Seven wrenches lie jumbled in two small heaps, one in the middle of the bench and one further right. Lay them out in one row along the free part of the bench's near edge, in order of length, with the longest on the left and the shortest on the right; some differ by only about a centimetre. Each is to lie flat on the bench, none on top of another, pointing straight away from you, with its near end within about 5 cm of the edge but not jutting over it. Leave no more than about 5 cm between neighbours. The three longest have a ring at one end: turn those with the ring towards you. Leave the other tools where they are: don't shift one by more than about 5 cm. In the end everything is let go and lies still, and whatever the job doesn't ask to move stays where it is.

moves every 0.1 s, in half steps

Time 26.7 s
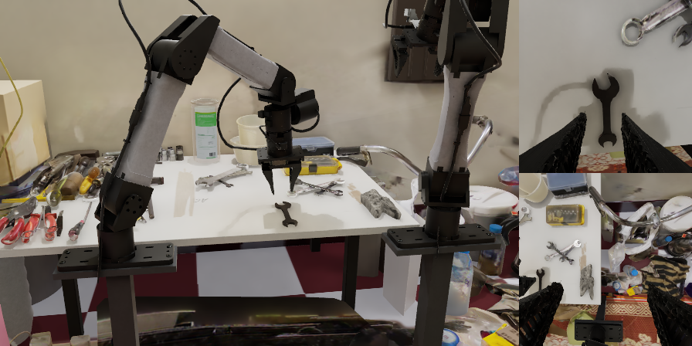C517 R593535548492590543599503511094 L514598528507599511600493503041

L455474554506520506500
L455480557507524507500
L448484571507526507500
L449494560504518508500
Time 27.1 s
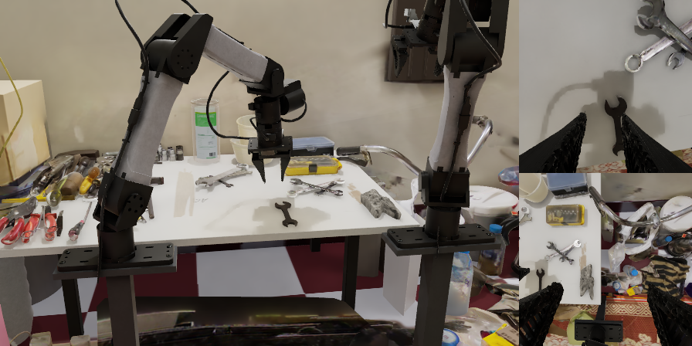C517 R593535548492590543599503511094 L509595538508599514599493493041

L449500560502518511500
L451502559502522511500
L448500571504526512500
L450500558502520511500
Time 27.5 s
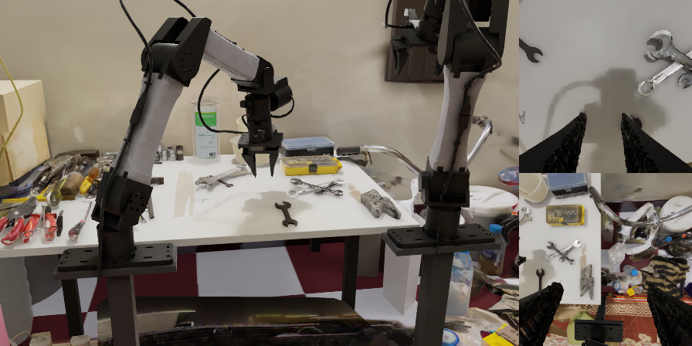C517 R593535548492590543599503511094 L504596549507598516598495483041

L448500557502520511500
L450502558501522513500
L445502569502524511500
L449502555501518510500
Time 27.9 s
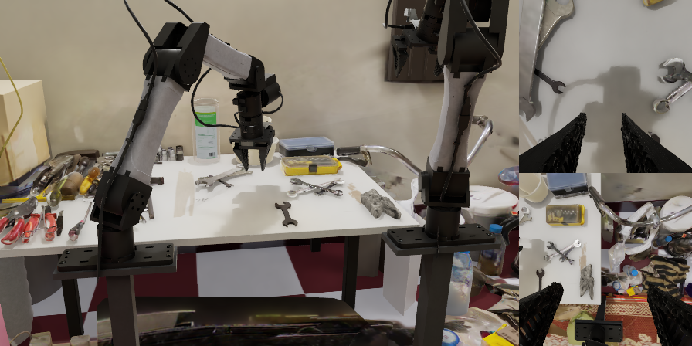C517 R593535548492590543599503511094 L498596559507598518596498474041

L446502553499520512500
L449500555499522512500
L446500567499524512500
L451504545498518511500
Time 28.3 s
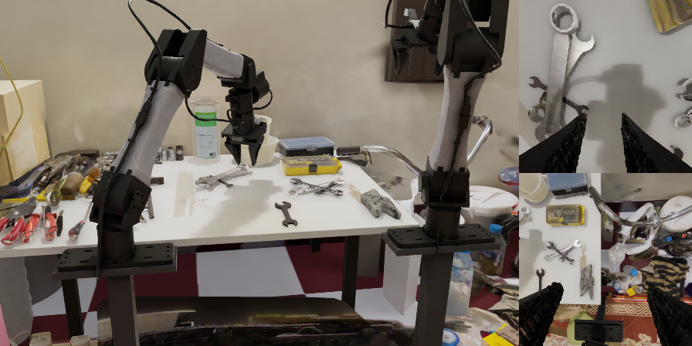C517 R593535548492590543599503511094 L493595571506598520594502465041

L450504543496518509500
L453506538496520509500
L460504543497518508500
L456506538494516508500
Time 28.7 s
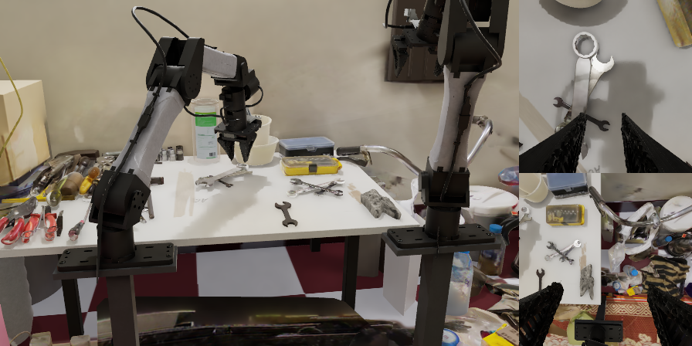C517 R593535548492590543599503511094 L488596579505598521590505457041

L460508528493514507500
L465508520493512507500
L467508510493510507500
L472510506492508504500
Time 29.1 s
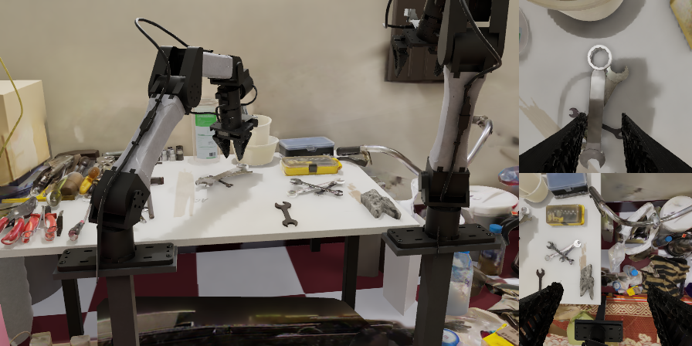C517 R593535548492590543599503511094 L484596585504598521587507451041

L474512507492506504500
L476512508492504504500
L477514506492502504500
L476514501491502503500
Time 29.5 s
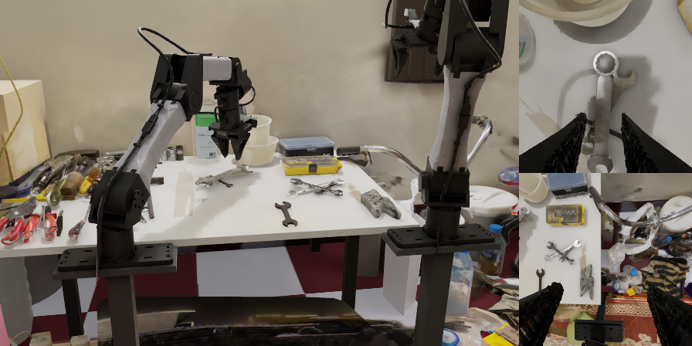C517 R593535548492590543599503511094 L483597588503598521585508449041

L477514499491502503500
L478512497492500502500
L481510492492500502500
L483508489492498502500
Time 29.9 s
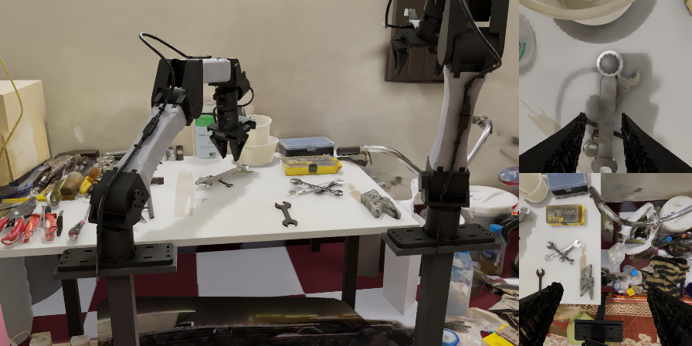C517 R593535548492590543599503511094 L482598588503598520585508447041

L487506491494498501500
L486506493
L487506494
L487506494
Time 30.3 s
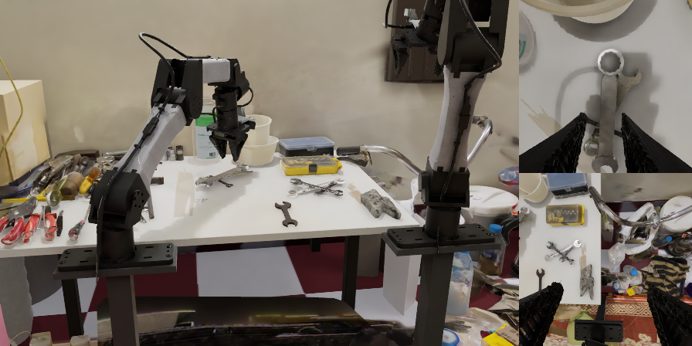C517 R593535548492590543599503511094 L481598588502598519585508448041

L490508493
L494506491
L498504492
L502500494
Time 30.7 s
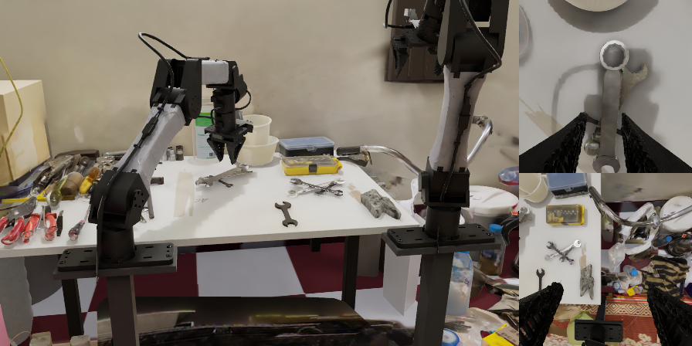C517 R593535548492590543599503511094 L480600587502599517585508448041

L503492499
L503492502
L504486505
L504486505
L504486505
L504488505
L504488505
L504488505
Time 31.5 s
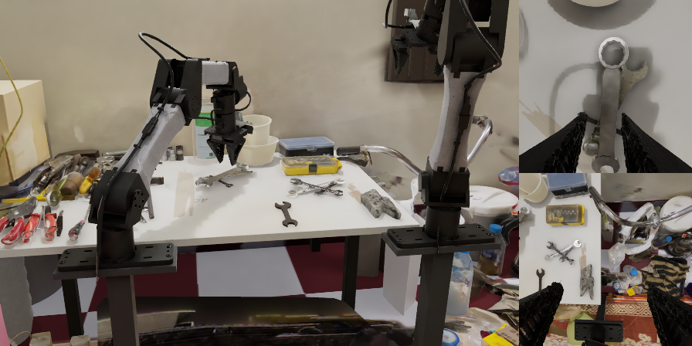C517 R593535548492590543599503511094 L480600587502599516585507448041

L502488504
L502490504
L502492501
L502492501
L502492501
L502492501
L501496496498500499500
L501502488497500501500
L499506483493502503500
L497510476491502503500
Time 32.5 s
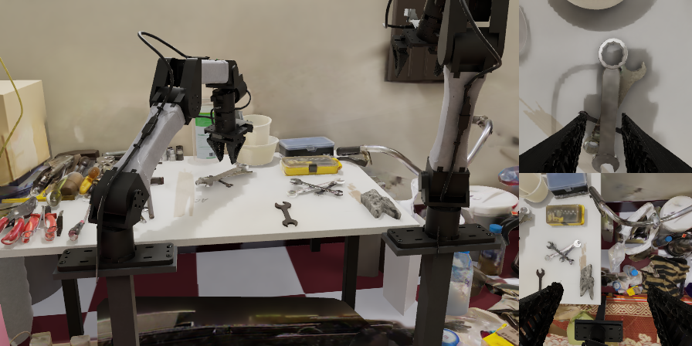C517 R593535548492590543599503511094 L480599587502599516585507448041

L497518479491500503500
L496524481491500503500
L495528482491500503500
L496530485491500503500
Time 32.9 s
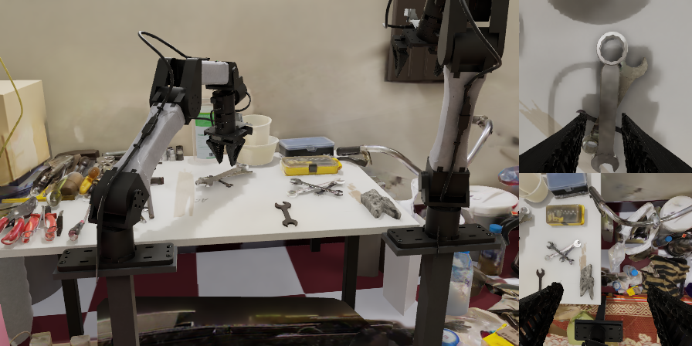C517 R593535548492590543599503511094 L480601586501599514585507448041

L496530488491500503500
L498534489491500503500
L498540489491500503500
L498544489491500503500
L498544489491500503500
L498544489489500505500
L498544489491500503500
L498544489491500503500
L498544489489500502500
L498544489491500503500
L498544489491500503500
L497542491491500503500
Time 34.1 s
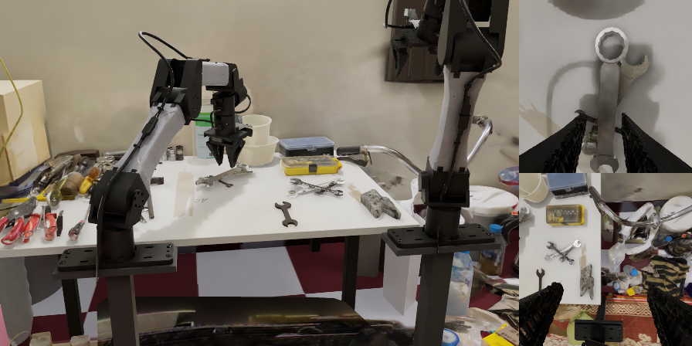C517 R593535548492590543599503511094 L479603585501599513585506448041

L498536492491500503500
L499522494
hold
L501482503
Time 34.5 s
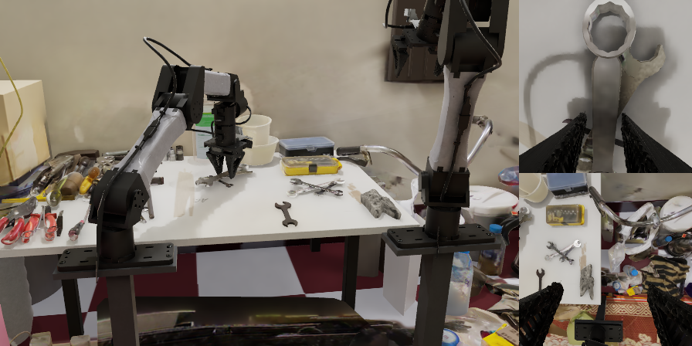C517 R593535548492590543599503511094 L479609584499600508585505448041

L501478506
L501482503
L500486500
L499494497
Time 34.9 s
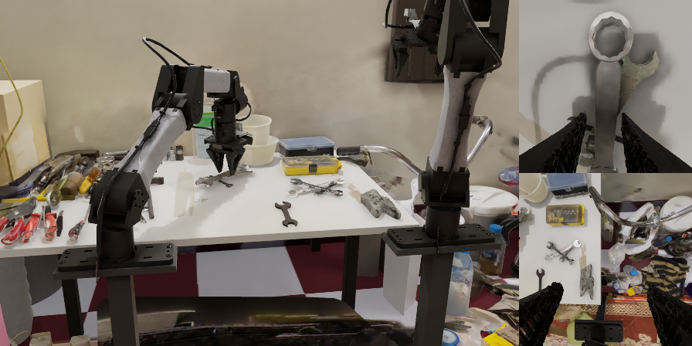C517 R593535548492590543599503511094 L479607584500600509585505448041

L499496497
L498496499
L500496500
L500496500
L500496500
L500496500
L500496500
L500496500
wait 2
L500500500
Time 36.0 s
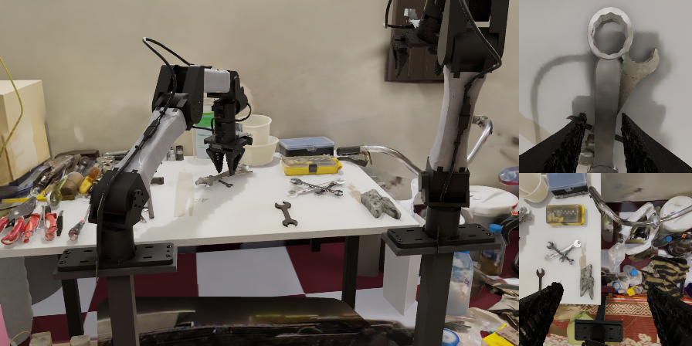C517 R593535548492590543599503511094 L479607584499600509585505448041

hold
L501496503
L503492507504500498472
L503492507506500499472
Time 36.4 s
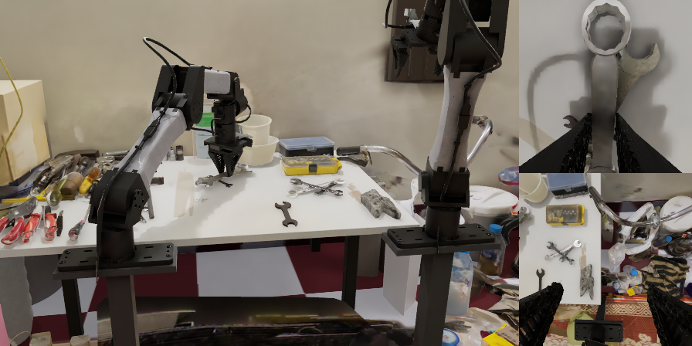C517 R593535548492590543599503511094 L479608583499600507585504447028

L503492507506500499485
L500492507504500501486
L502492508504500501486
L502492508504500501486
L502482508506500499490
L502474508507500497490
L503458507509500497490
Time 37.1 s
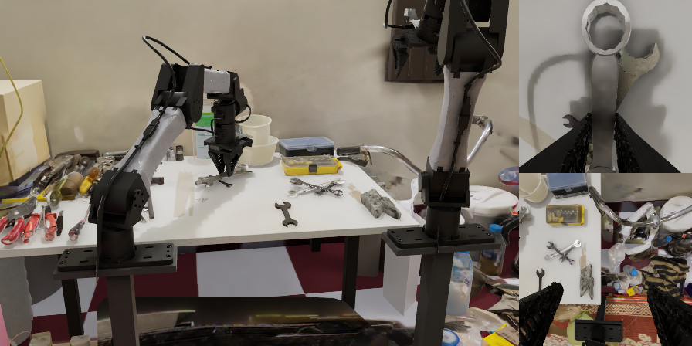C517 R593535548492590543599503511094 L479607583500600508585504447027

L501444506512500496490
L501438506512500496490
L502442508512500496490
L502462508508500498490
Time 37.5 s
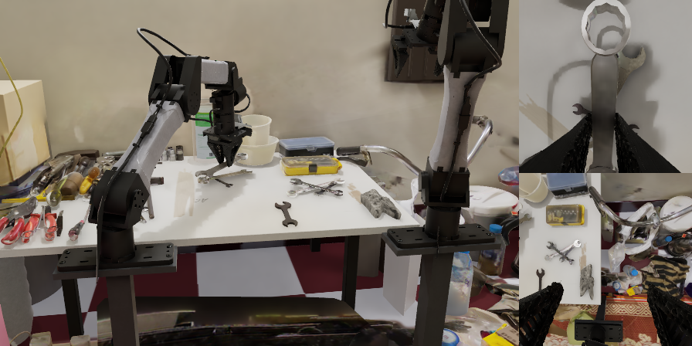C517 R593535548492590543599503511094 L479600583501599512585505448027

L501480506
L501486503
L502486504
L501486506
L502488504
L501486506
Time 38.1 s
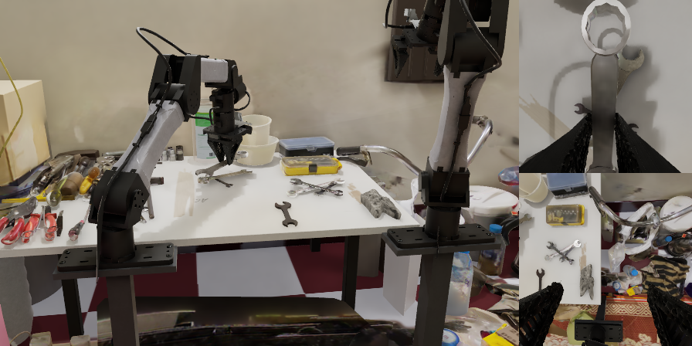C517 R593535548492590543599503511094 L479599584501599513585506448027

L502490504
L501490503
L501492503
L499494502
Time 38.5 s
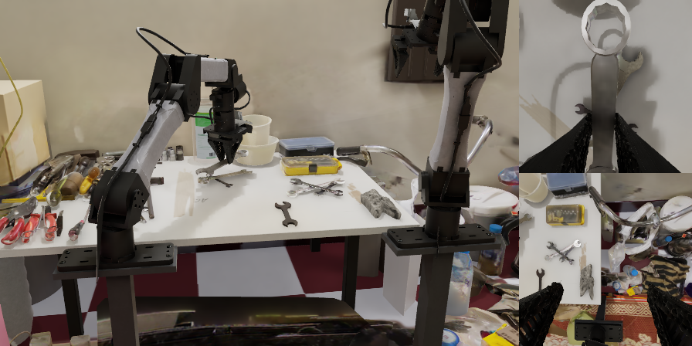C517 R593535548492590543599503511094 L479599584502599514585506448027

L499494502
hold
hold
hold
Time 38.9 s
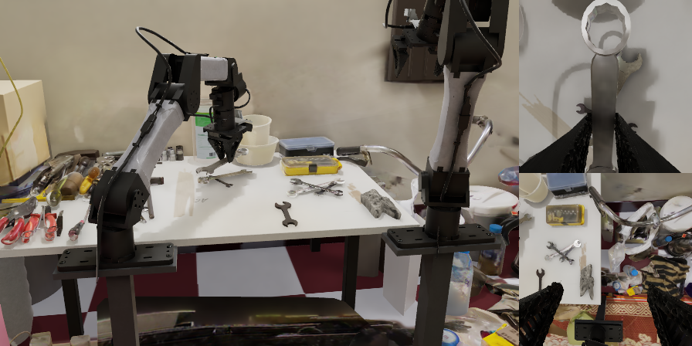C517 R593535548492590543599503511094 L479598584502599514585506448027

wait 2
L499500494500504500490
L497496491500508500490
L494494477499516502490
L493498471501524503490
L490506460499534504490
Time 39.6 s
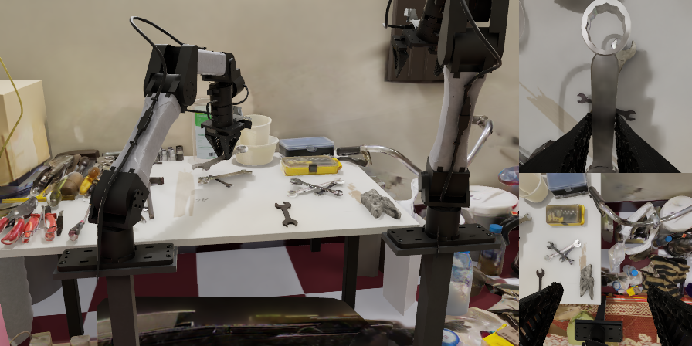C517 R593535548492590543599503511094 L478595580502599513581506442027

L491512456499544504490
L490516453501552503490
L491518451501556503490
L493518450501560503490
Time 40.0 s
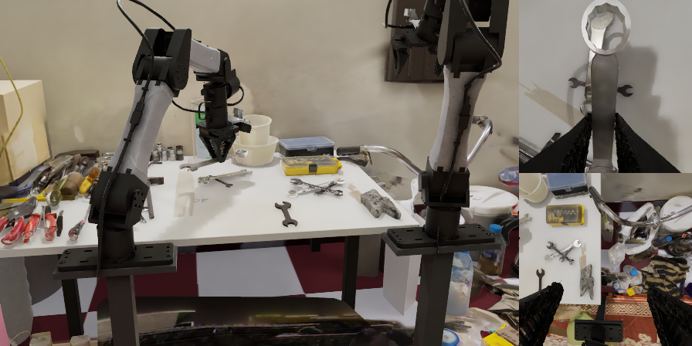C517 R593535548492590543599503511094 L475594570501599512566508425027

L493518450501560503490
L493520445501562503490
L494520443499562502490
L495522442499562502490
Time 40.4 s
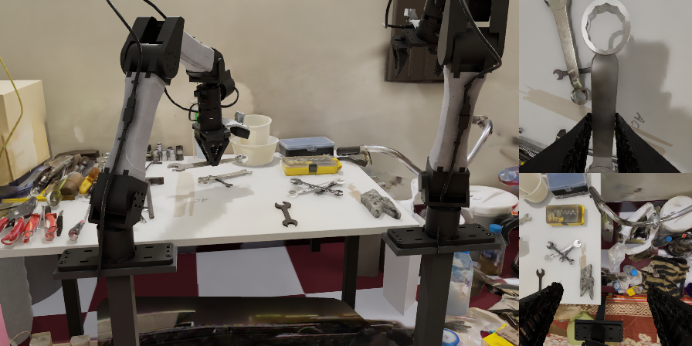C517 R593535548492590543599503511094 L472593561502599512543510410027

L495522442498562499490
L496524437496562499490
L497524436496562499490
L497524436494562498490
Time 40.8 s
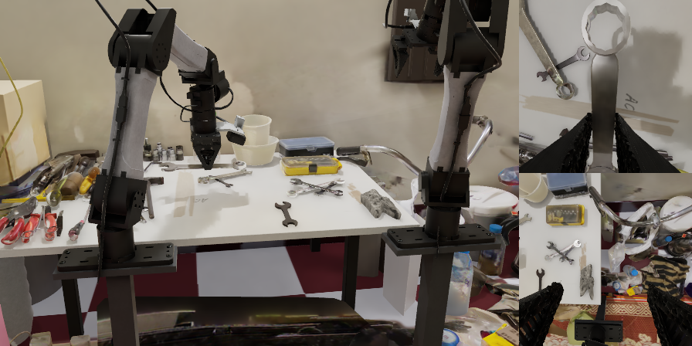C517 R593535548492590543599503511094 L469592552502599512516511402027

L496524433494562498490
L498526431494562498490
L496526430492562497490
L497526428492564497490
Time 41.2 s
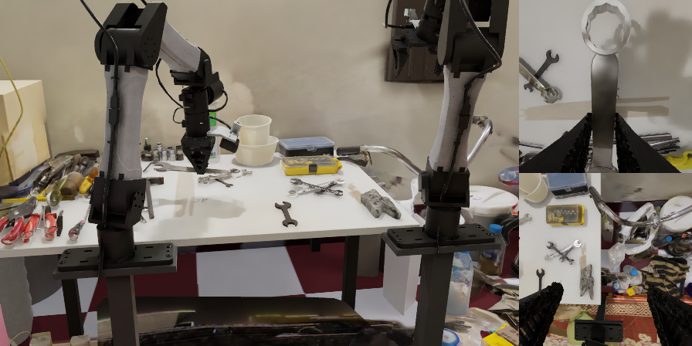C517 R593535548492590543599503511094 L466592542504599511488511401027

L497528428492564497490
L496528426492564497490
L495528425491562496490
L496528426491562496490
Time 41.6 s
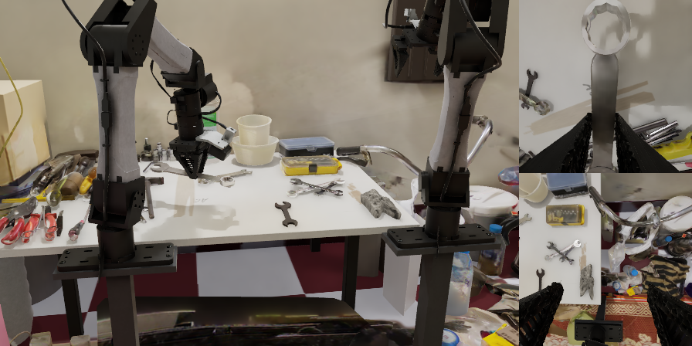C517 R593535548492590543599503511094 L464592533506599510460511409027

L496530423488562497490
L496544423488562497490
L496556423485560497490
L499554440485546497490
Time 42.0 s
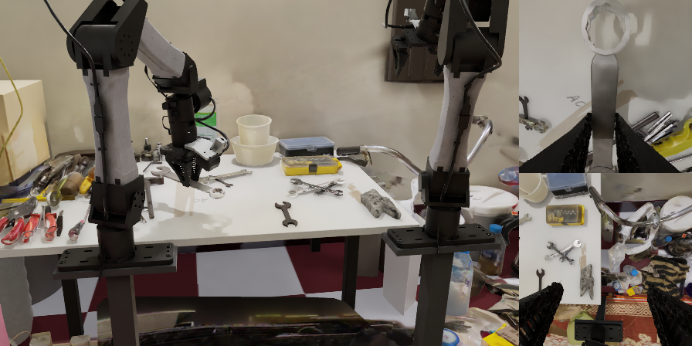C517 R593535548492590543599503511094 L462594524507599507437510423027

L505560460483530496490
L509560475483518496490
L508566477482512498490
L506570473479510498490
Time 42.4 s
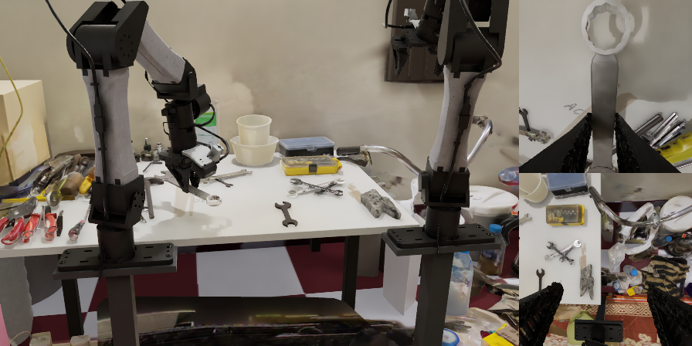C517 R593535548492590543599503511094 L462597523507599508431511429027

L505572467476508501490
L503566466476506501490
L504564469476504501490
L503562466476504501490
